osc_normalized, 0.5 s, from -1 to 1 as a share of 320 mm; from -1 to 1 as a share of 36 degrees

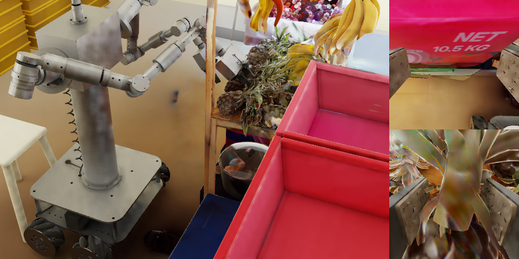R 610 163 879, 76 4 -65, 3 -100 -3, 44. L 377 441 711, 58 2 -82, 0 -100 -2, 78. Camera 1045 -1422 1849, -32 74 -59, 92 39 0

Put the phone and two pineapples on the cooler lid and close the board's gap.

[0.001, -0.002, 0.029, 0.005, -0.001, 0.001, 1.00, 0.000, 0.000, 0.000, 0.000, 0.000, 0.000, -1.00]
